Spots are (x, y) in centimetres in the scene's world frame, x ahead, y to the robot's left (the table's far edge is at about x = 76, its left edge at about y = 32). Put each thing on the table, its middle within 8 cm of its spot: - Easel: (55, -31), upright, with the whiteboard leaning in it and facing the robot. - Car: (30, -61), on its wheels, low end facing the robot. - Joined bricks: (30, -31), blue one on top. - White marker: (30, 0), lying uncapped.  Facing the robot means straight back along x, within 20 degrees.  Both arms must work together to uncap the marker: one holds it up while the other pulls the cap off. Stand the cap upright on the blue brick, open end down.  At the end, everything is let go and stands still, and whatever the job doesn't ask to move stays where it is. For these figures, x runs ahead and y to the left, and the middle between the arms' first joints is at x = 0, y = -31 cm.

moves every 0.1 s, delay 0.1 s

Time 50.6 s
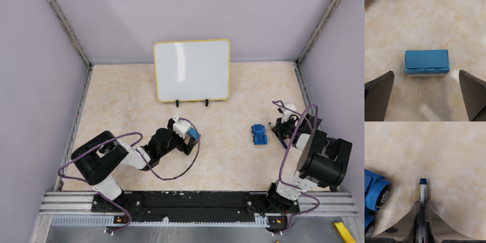C560 R597736377469555578593500537009 L501726363569532565569500427087

R500495498
R499489498
R500476498
R500463499
R501457502
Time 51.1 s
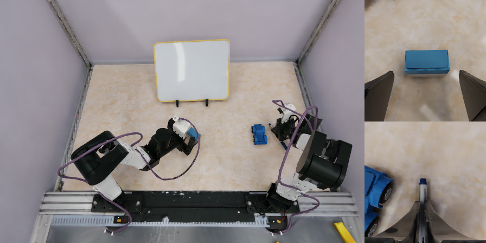C560 R596734375469557576593503536009 L501726363569532565569500427087

R502457506503499499492
R500471503
R499483501
R499488501
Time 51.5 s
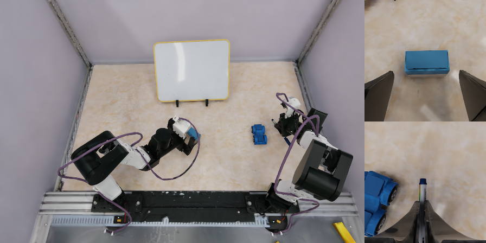C560 R597727375469557576593501536009 L501726363569532565569500427087

R500486504
R501484506504499499492
R502484507504499498492
R502484507504499498492
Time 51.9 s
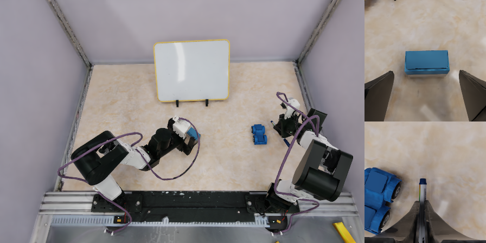C560 R596727375469558575593503536009 L501726363569532565569500427087

R502487506504499499492
R500494502
hold
R499501499
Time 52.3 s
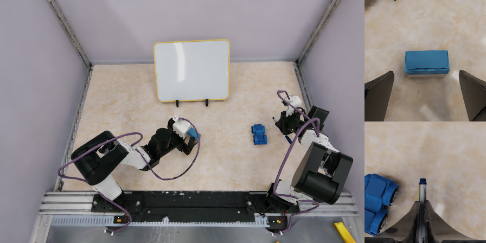C560 R597723376470556577593500537009 L501726363569532565569500427087

hold
R499501499
R499501499
R499501499
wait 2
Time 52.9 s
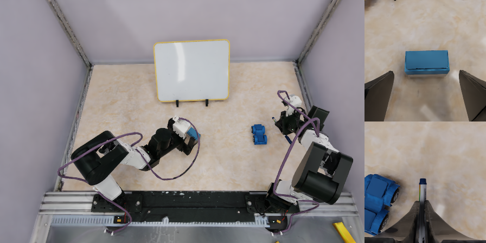C560 R596723376469556577593501537009 L501726363569532565569500427087

hold
R500502499
R500502499
R492501497497503501492 L501495498499499499490
R484500495495506501492 L503489496498497498490
